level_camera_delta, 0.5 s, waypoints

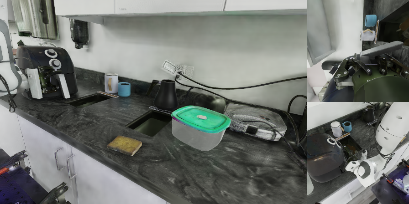R -499 208 839, 52 0 85, 0 100 0, 74. Camera 336, 3 35 94, 100 -8 0

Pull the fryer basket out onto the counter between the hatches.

R501500501500500500430
